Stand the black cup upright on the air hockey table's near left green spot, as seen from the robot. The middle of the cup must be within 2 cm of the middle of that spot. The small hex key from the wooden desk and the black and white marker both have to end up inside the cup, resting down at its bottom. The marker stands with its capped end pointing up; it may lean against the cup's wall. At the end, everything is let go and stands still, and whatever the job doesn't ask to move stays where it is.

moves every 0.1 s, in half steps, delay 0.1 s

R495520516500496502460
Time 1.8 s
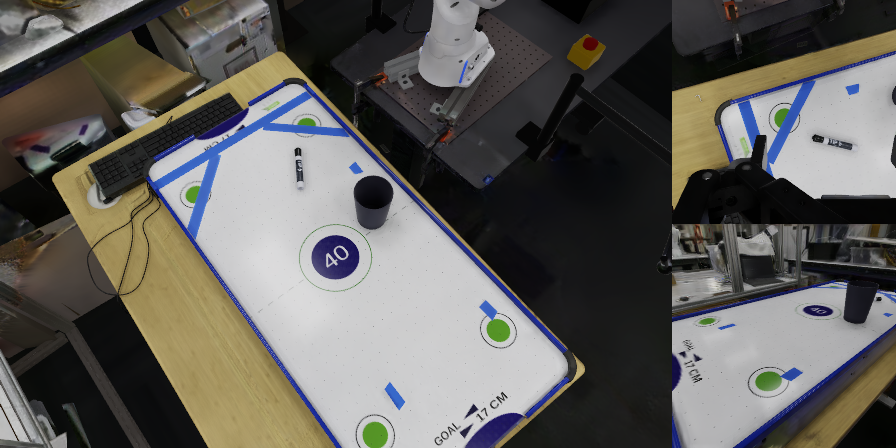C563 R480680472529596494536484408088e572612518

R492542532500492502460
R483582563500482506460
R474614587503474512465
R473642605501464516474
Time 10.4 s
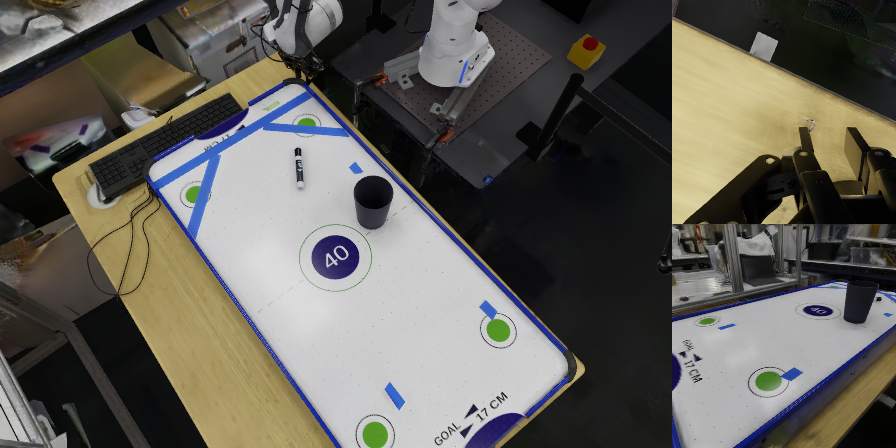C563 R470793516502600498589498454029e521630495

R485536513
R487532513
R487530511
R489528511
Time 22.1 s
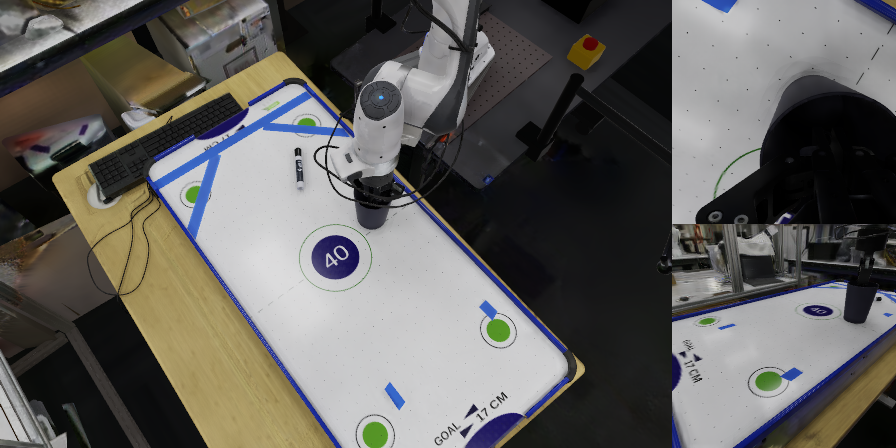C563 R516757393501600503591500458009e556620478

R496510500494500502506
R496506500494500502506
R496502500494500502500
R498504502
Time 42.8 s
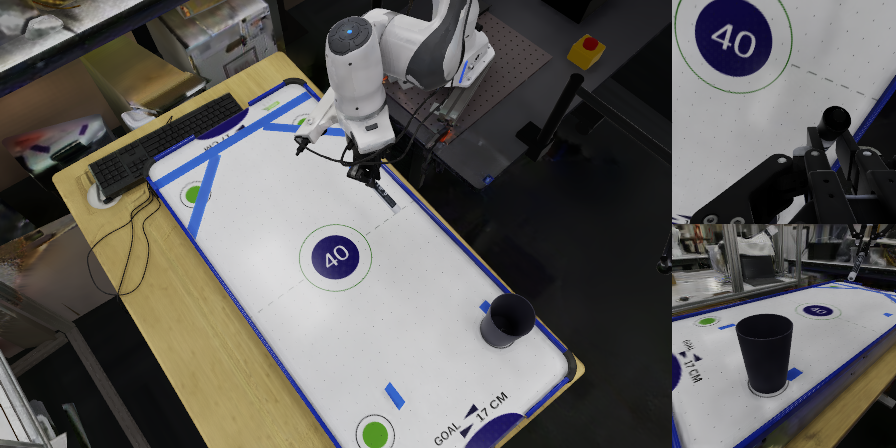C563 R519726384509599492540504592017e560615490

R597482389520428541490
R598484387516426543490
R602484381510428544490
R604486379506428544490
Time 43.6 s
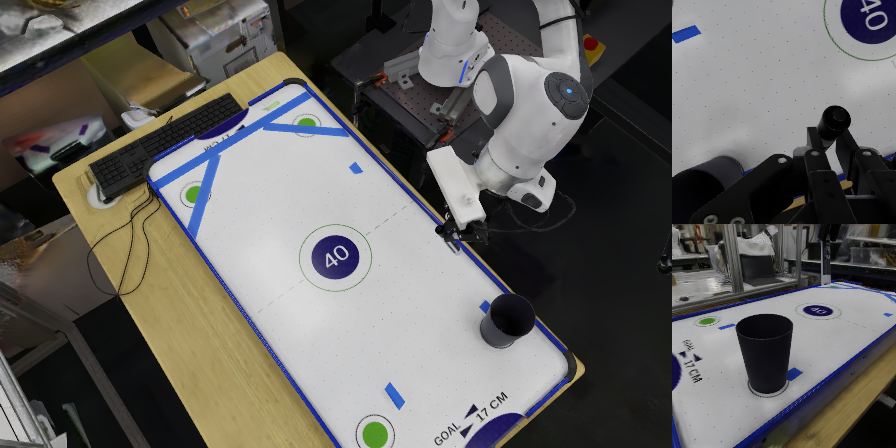C563 R552717348466593485465502594017e566621473

R603508369495458524490
R596514373495466518490
R580522388499480510490
R565526403502492504490
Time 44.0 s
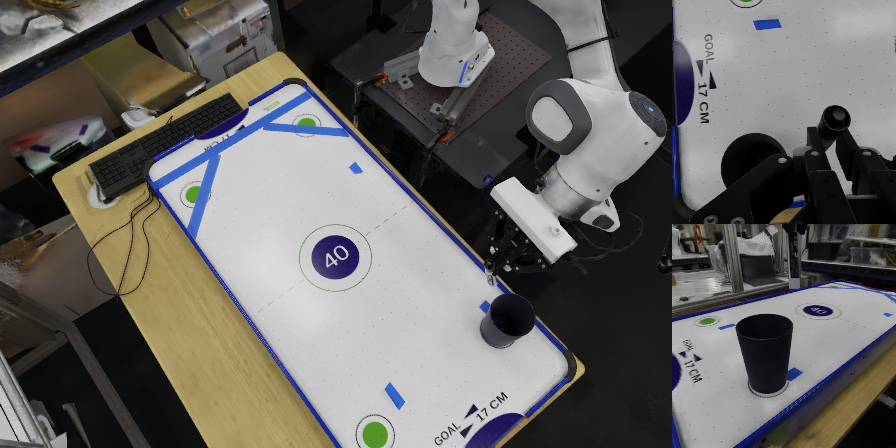C563 R567716333460588473447502585016e570627464

R544532428
R527536447506502502490
R512532467506502502490
R501526484506504502490e496530468
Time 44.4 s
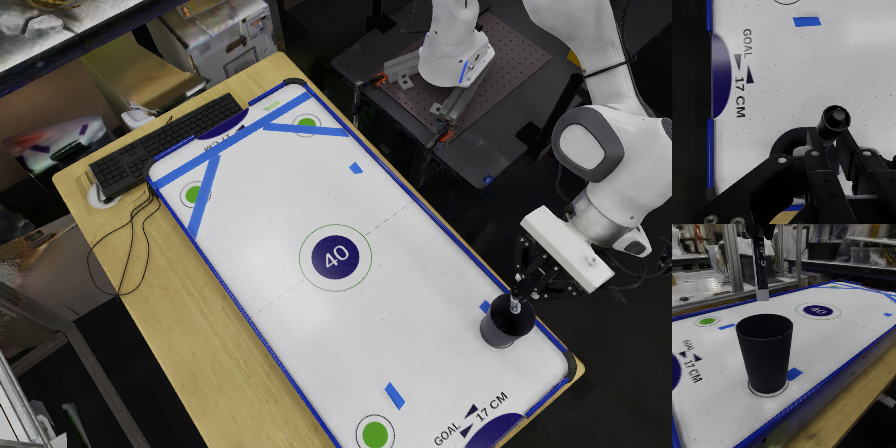C563 R576718322460587470444503583016e573633456

R494520496508504502490e493520478
R492516502508504502490
R492516504508504500490
R492516506506504500490
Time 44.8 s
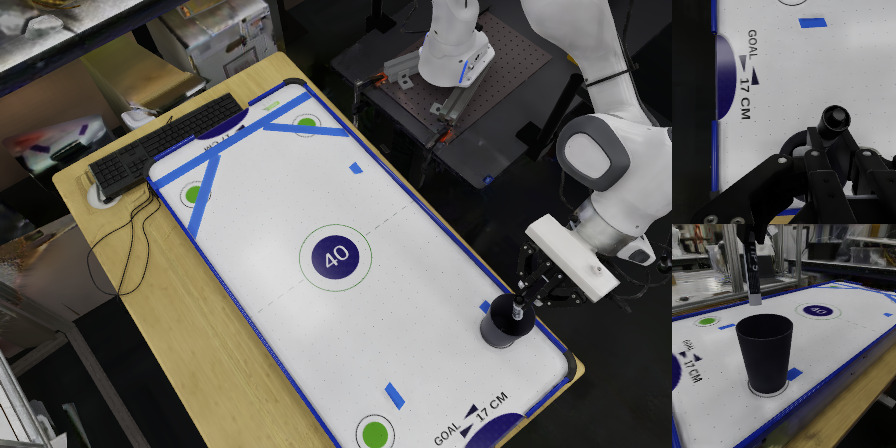C563 R576719320459586471444501583016e573636453

R494516504506502500490
R496512504
R498508502
hold
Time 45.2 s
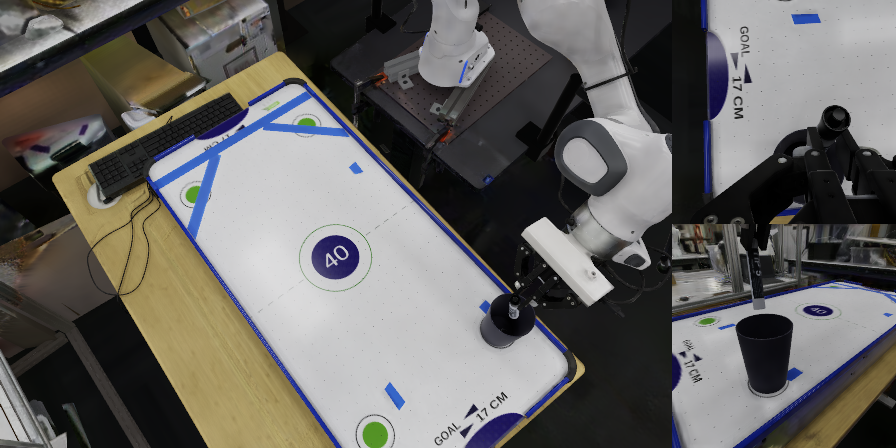C563 R575721321459587474445500584016e573637452

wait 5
R500522502
R502546502
R504578504
R508602504
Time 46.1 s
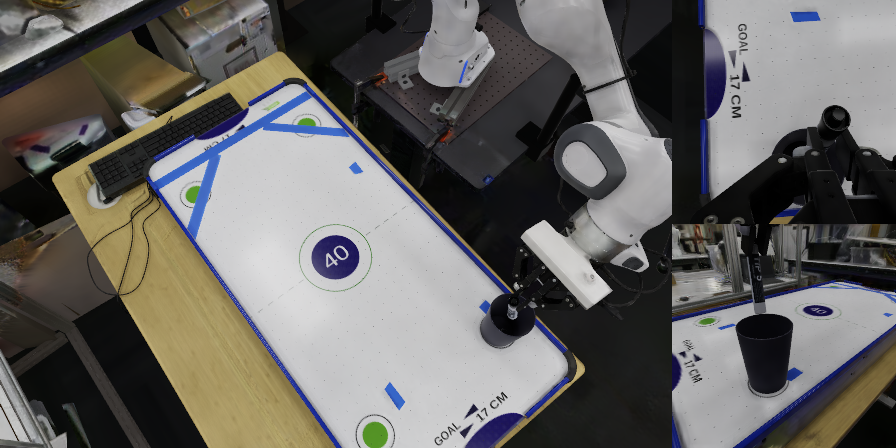C563 R575725321458587475445498583016e572639450

R510614501
R510614499496502496490
R508602498494502496490
R508590498494502496490
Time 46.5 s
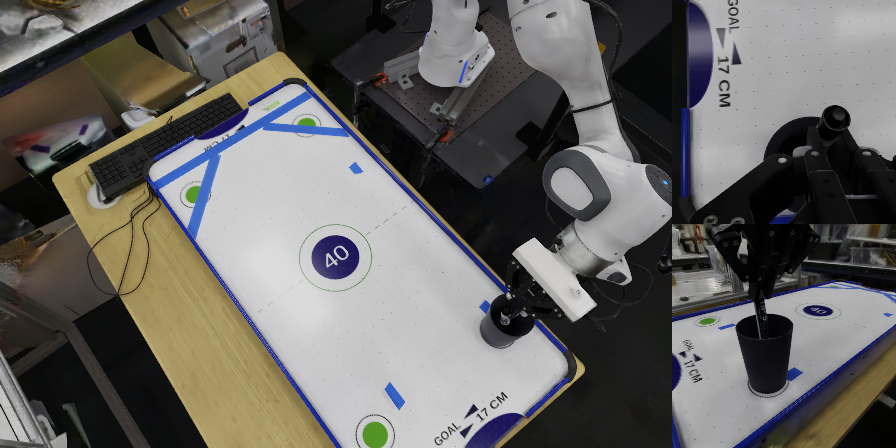C563 R576739322459588476445497583016e572642447

R508572498494500498490
R508560500494500498490
R508546500494502498490
R506536500494502498490
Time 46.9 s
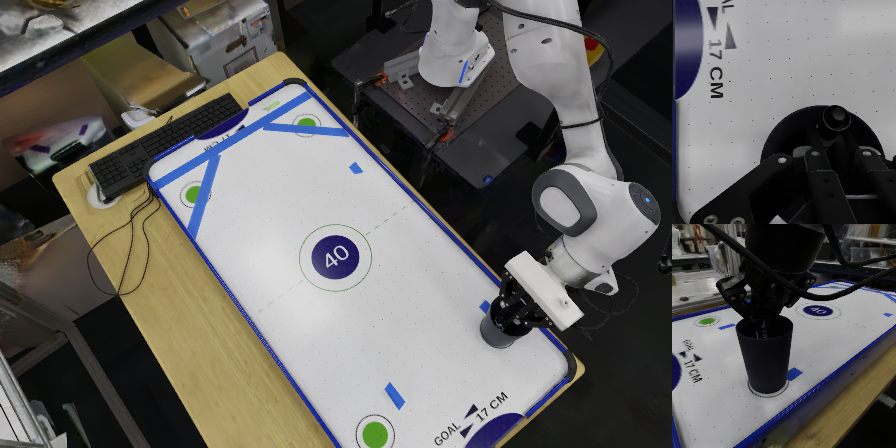C563 R577750322459588476445497583016e572647444

R504522498494502498490
R504512498494500498490
R504506498494500498490
R504504498494500498490
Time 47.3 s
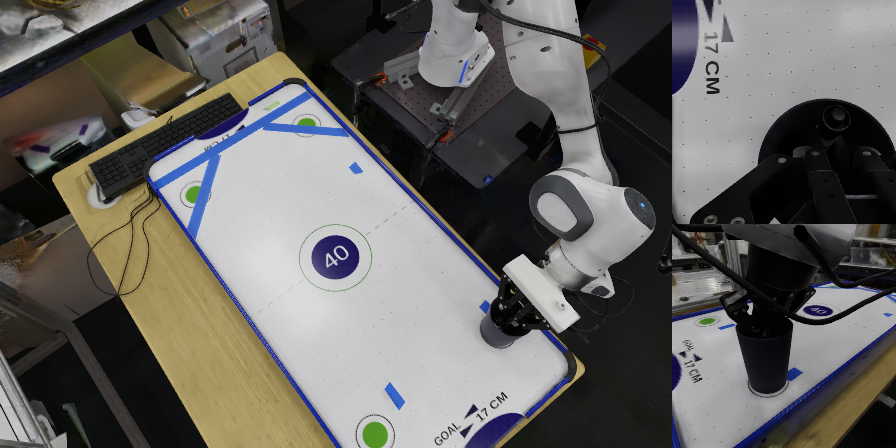C563 R577754322459588476445497583016e573648443

R504504498494500498490
R502504498494502500490
R502504502
R502502504
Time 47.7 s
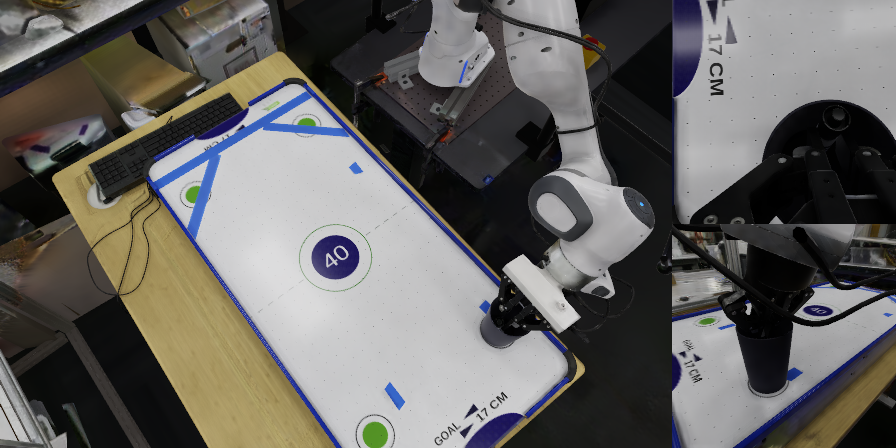C563 R577754321459588474445499584016e573648443

hold
hold
R500500504
R500500504
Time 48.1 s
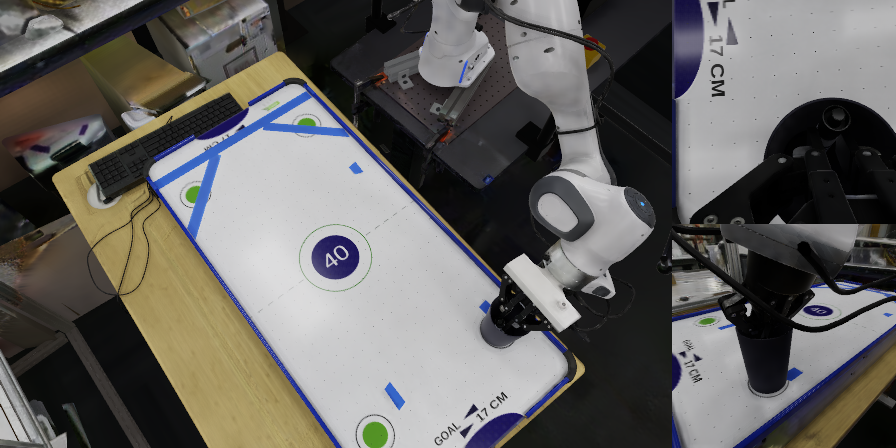C563 R578754321459587474445499584016e574648443

R500498504
R500498504500500500514
R500498504500500500513
R500498504500500500513
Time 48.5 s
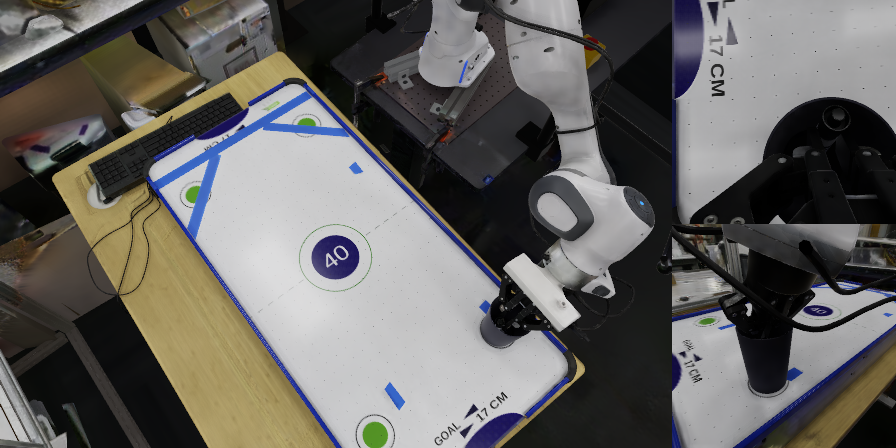C563 R578754321459587474445500584024e574648443

R500494502500500500505
R506478504
R510466505
R523446515
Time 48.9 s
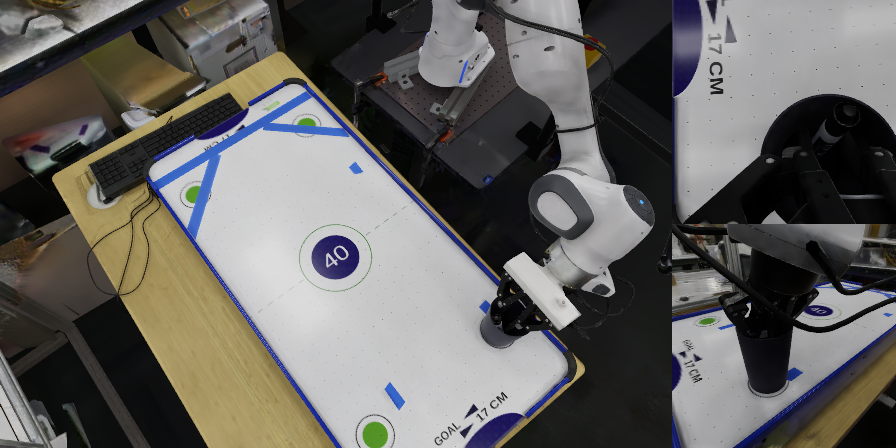C563 R578753322459587473445500584029e574646444

R531430524
R540414534504500500531
R544402544506502500531
R540410544506502500528
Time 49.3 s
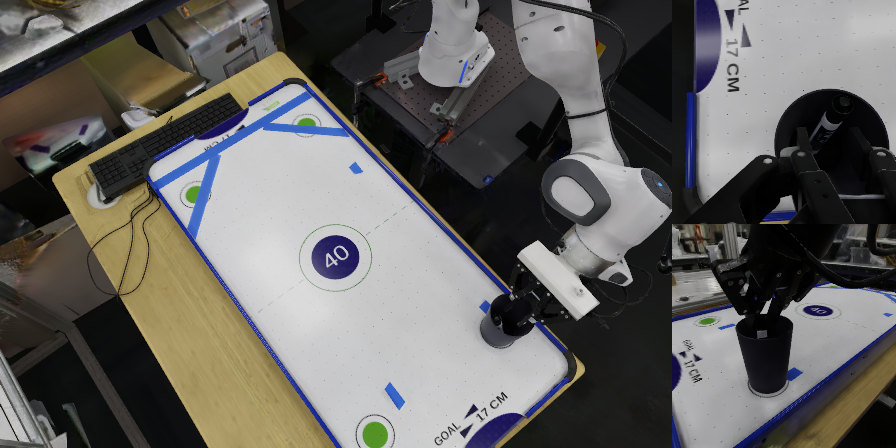C563 R582744323459586471444502583036e575642447

R534424542506502498519
R522454533508502498510
R509482526508502498500
R503498518510502497500
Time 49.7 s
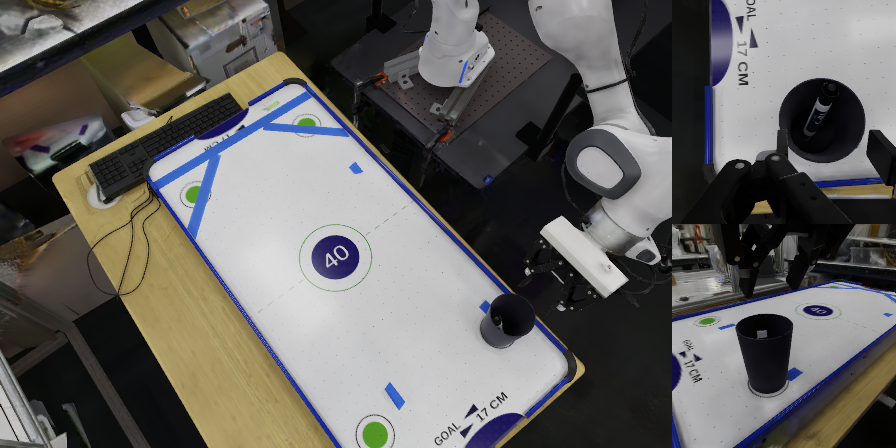C563 R588731327459586470444503583060e576636453

R501506514510502497500
R501506512508502498500
R503504510508502498500
R502502506506500498500
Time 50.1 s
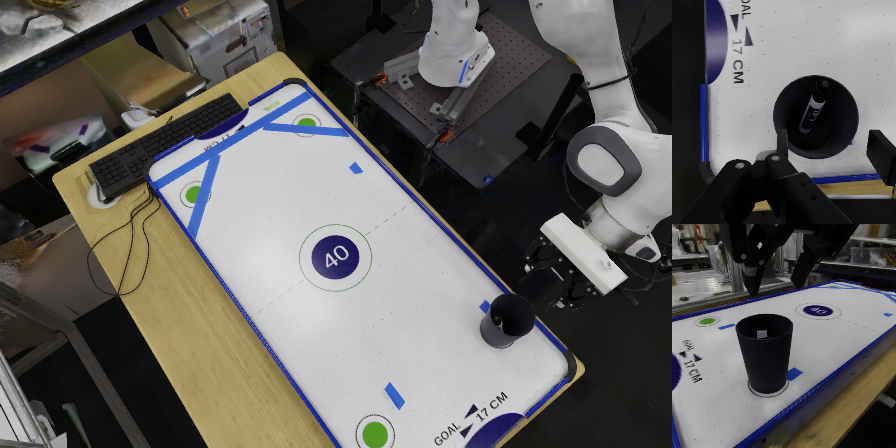C563 R587732328459587472446501584060e576636453

hold
hold
R500496496
R500496494
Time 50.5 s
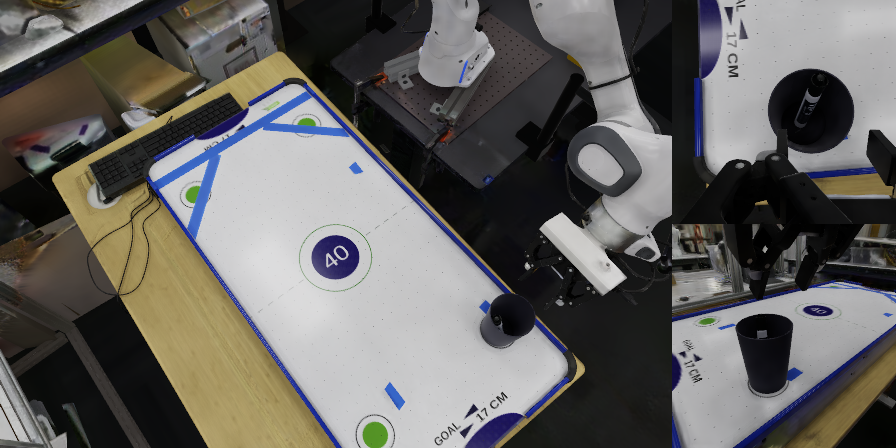C563 R588732329459587473445500584060e576636453

R500498494
hold
hold
R502504498
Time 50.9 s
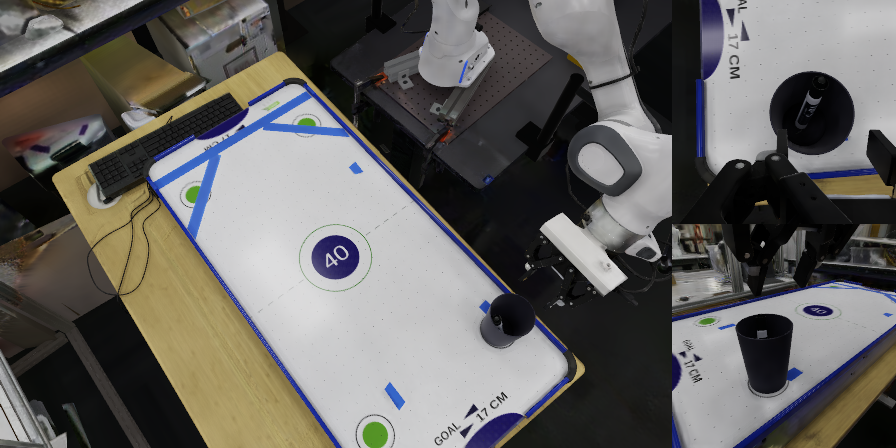C563 R588732329459587473445500584060e576636453

R502504498
R500504498
R500504498
R500504498
R500504498
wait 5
